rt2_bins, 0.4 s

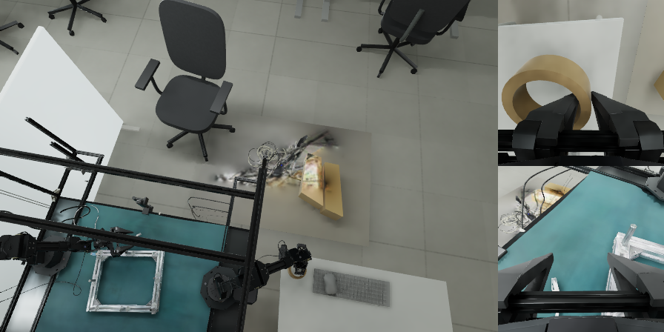R -155 -39 122, -37 87 -34, 89 43 14, 65. L -192 852 66, 13 0 -99, -99 0 -13, 13. Camera -107 601 1652, -34 -6 -94, -17 99 0

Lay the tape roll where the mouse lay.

0 128 128 128 128 128 128 0 104 126 103 127 134 129 255
